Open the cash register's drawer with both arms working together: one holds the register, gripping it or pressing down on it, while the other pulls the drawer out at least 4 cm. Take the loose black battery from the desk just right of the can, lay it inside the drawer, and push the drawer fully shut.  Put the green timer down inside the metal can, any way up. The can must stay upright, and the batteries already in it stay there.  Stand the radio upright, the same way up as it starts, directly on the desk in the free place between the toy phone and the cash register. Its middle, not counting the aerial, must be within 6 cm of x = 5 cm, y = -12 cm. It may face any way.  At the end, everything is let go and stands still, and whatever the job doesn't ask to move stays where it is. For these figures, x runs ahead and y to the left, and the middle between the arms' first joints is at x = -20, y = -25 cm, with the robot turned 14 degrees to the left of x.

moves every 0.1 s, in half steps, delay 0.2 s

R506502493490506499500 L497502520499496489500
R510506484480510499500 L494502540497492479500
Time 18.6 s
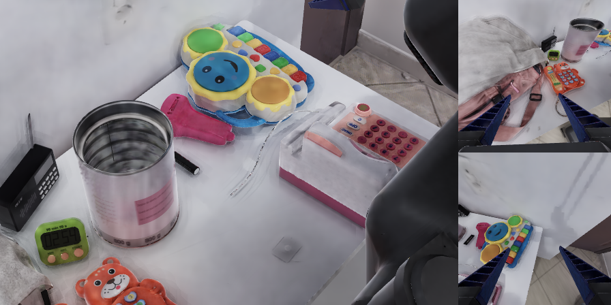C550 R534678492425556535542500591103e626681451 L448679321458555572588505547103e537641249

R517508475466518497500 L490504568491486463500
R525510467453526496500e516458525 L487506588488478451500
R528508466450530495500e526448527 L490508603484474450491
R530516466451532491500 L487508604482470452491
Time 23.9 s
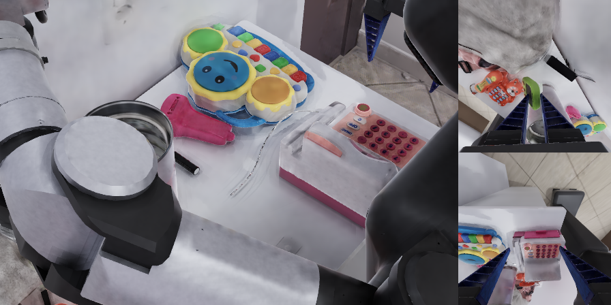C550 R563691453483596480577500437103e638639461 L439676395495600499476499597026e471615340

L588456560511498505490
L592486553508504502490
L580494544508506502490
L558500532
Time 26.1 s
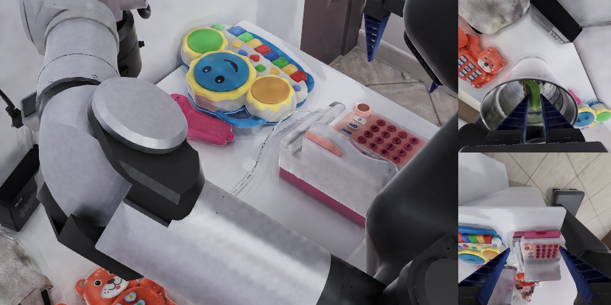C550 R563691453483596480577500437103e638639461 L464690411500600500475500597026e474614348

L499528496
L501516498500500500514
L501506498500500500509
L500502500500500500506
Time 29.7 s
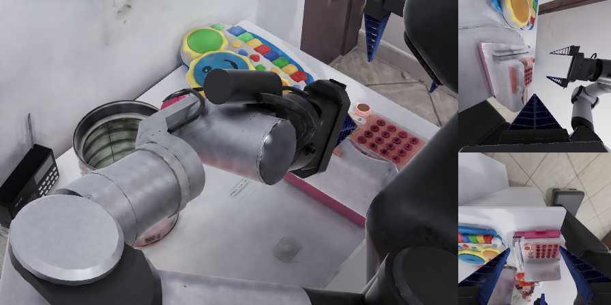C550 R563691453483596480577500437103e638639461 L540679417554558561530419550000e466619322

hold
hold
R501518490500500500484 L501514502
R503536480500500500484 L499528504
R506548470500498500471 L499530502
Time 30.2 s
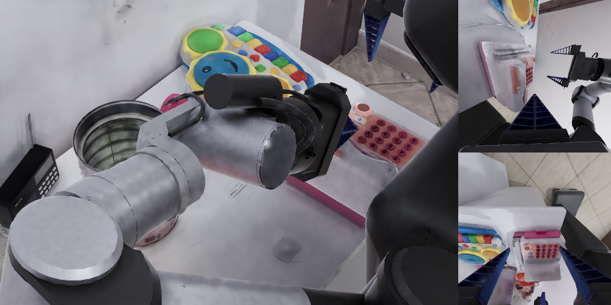C550 R563692453483597480577500437100e639640461 L540680417554557562530418549000e465619322

R504552468500498500479e515508491 L497526503
R502554469500498500477e510510492 L498520501
R503558472501498498486 L496518499
R498548477498498499493 L499516498
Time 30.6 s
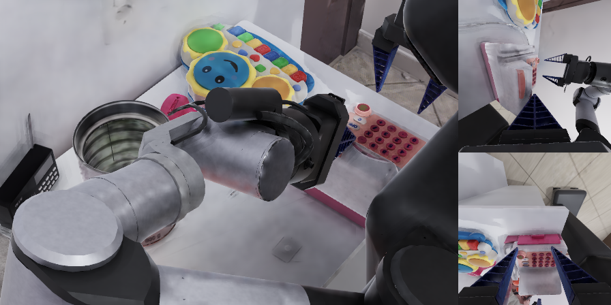C550 R563702448483597480578501437067e641643459 L540685417554557561530418549000e465621324

R496538484 L499516498
R496530493 L499514496
R496522493 L500514494
R497510495500500500460 L500514494
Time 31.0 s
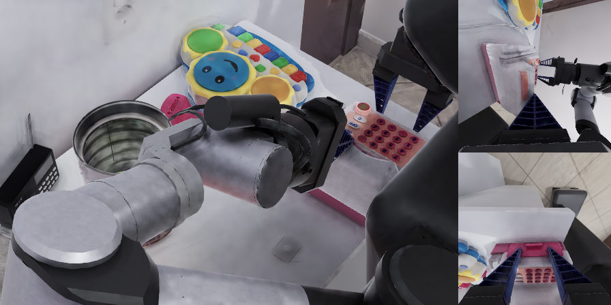C550 R563711444484597480578500437057e641647459 L540686418554556563529417548000e465622324

R497502497500500500460 L498514493
R498500499502500501460 L498514493
R499500498500500500466 L498514493
R499500498500500500466 L498514493
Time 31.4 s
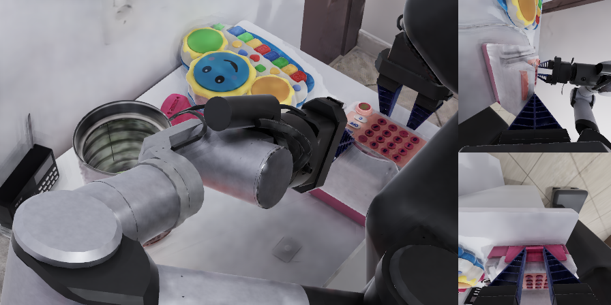C550 R563714444484597480578500437034e641648459 L540686418555556563529417548000e465622324

R499500498500500500466 L498514493
L498514493
L498514493
L498514493
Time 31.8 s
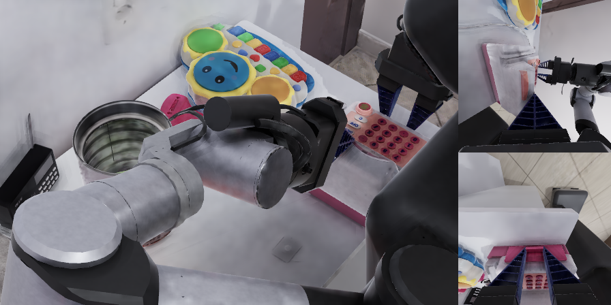C550 R563714444484597480578500437034e641648458 L540686418555556563529417548000e465622324

L498514493
L498514493
L498514493
L498514493
L498514493
R508500510 L498514493
R517500521 L498514493
R523500529 L498514493
R523500529 L498514493
R525500531 L498514493
R525500531 L498514493
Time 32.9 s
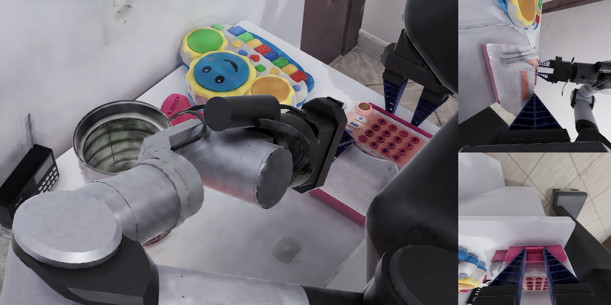C550 R566714448484597480578500437035e643647457 L540686418555556563529417548000e465622324

R523500529 L498514493
R521500524 L498514493
R511500513500500500516 L498514493
R505500505500500500516 L498514493
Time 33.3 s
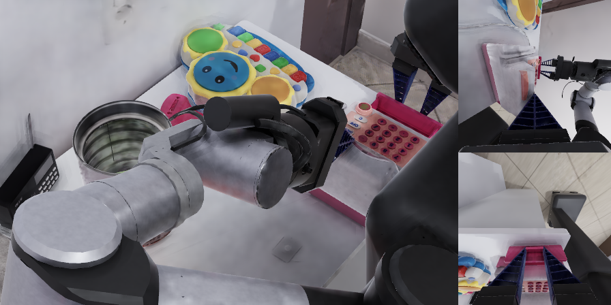C550 R570714453484597480578500437035e646646455 L540686418555556563529417548000e465622324

R501500502500500500513 L498514493
L498514493
L498514493
L498514493
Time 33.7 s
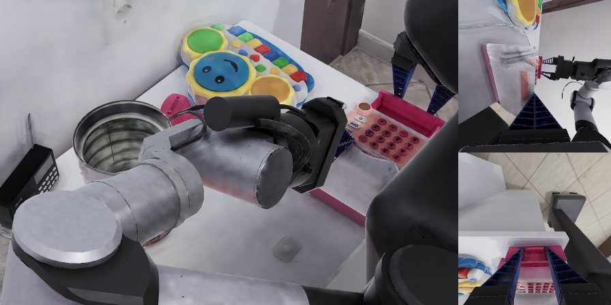C550 R571714454484597480578500437048e647646455 L540686418555556563529417548000e465622324

L498514493
L498514493
L498514493
L498514493
L498514493
L498514493
L498514493
L498514493
L498514493
R503478505 L498492493495502503500
R508454508 L498470493497502503500
R492428506 L468442496506510518500
R476410498502502499500 L438430492512518534500
R440430491504500499500 L400436494515516537500
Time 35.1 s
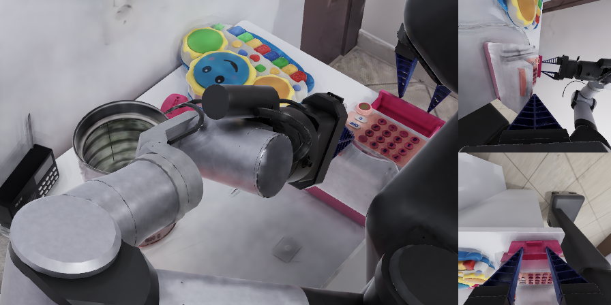C550 R572707455484596479578500437049e646643455 L538683416554559560534419548000e465621322

R442466491 L433470497507508520500
R427474485503500497500 L422476496506508518500
R391474473503502495505 L392474484507518527514e509484465
R360472465505498497505e336554556 L364466489511514530509e512478464
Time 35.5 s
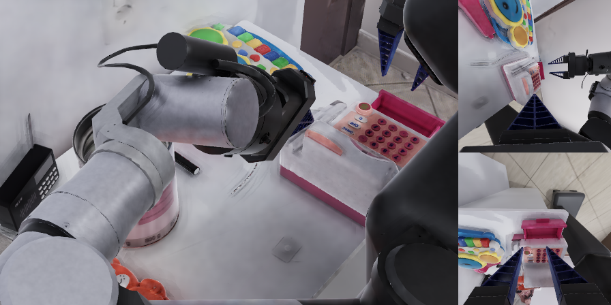C550 R561695453484597481578500437049e636634461 L523673414547566559556426537000e466619313

R351476461505496497507e327528535 L365474487508514531513
R362482466505498497505 L365476487507516529507
R374492469505500497506 L363478487507516529514
R378498468 L363482487507516529511e502490509
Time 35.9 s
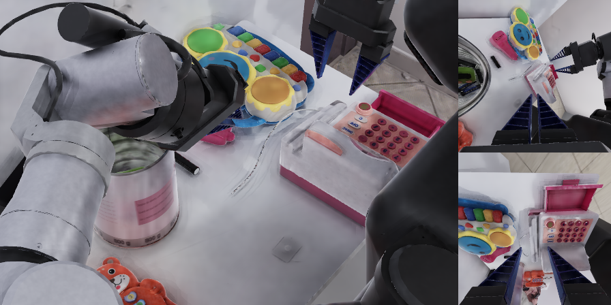C550 R534690446487598483577499436056e607641469 L497668410540572557576439523014e467616308

R378504468503502497505e380476470 L365488487506518526515e501488519
R374506467505504497500e379466456 L363494487503516528511
R373512471507504498500 L363504487505516528516
R378516470505504497500 L367512488504520530511
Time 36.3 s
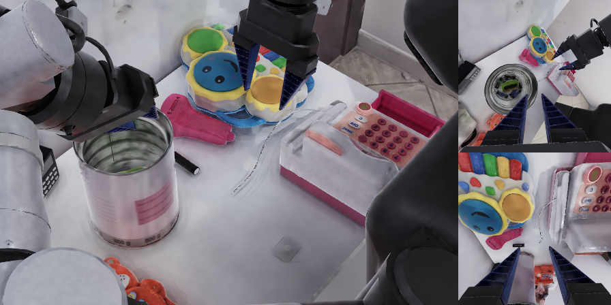C550 R508690439488598485577499436062e579640464 L469665407532577555590457507033e467616310

R407532476503504497500 L371536489502520532507
R434546483503504497500 L378550493501522535500
R466548495503504497500 L398576496500522539500
R485538496 L417594503500524541500
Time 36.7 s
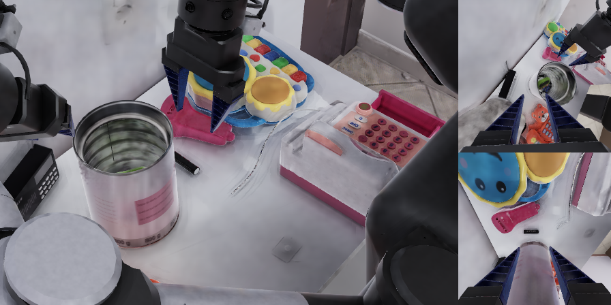C550 R486695432490599488576500435062e559638452 L442670405522582552598481490047e466619319

R496522501e500496500 L448594509497524536500
R500510500e503490503 L469582515496520532500
R500500508 L490556514496516524500
L501538513496512515500
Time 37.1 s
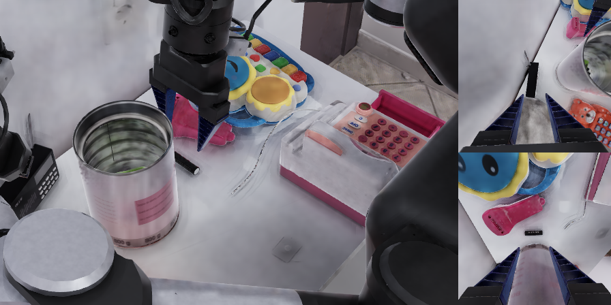C550 R482701431491599489575499434062e555640448 L426687406505587549596510473048e464625323

L502518509498506508500
L504508501
hold
hold
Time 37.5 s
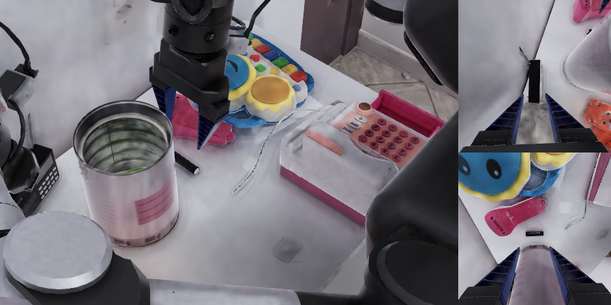C550 R482701431491599489575500434062e555639449 L425694408500588547592518466048e464626323

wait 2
R500518500502500499500
R501536498505500495500
R502550494505500495500
R499552496
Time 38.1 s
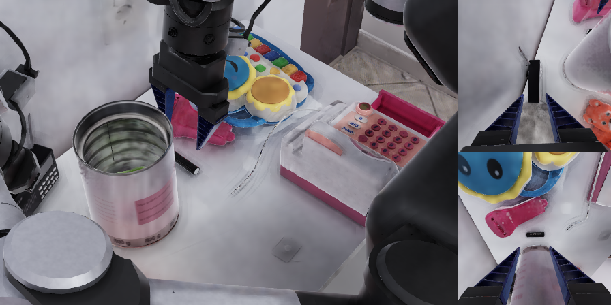C550 R482705432492599491575500434062e555640448 L425694408500588547592518466048e464626323

R501546496
R501536496
R501526498
R501522498
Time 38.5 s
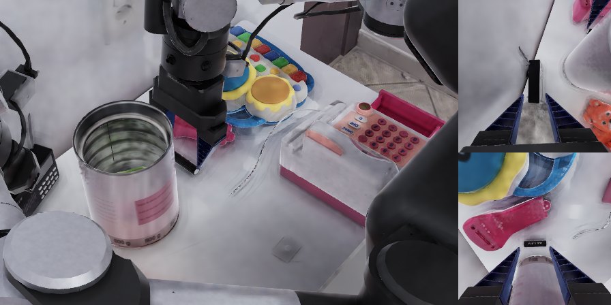C550 R482713431492599492575501434062e554644447 L425694408500588547592518466048e464626323

R501514498501500498460
R501506498501500498460
R500502500501500498460
R502502501500500500460
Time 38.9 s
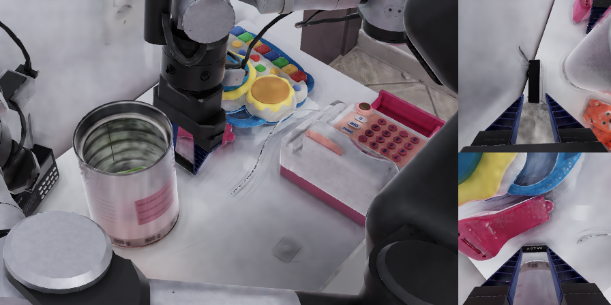C550 R482716431493599492575500434049e553645446 L425694408500588547592518466048e464626323

R502502501500500500460
hold
hold
hold
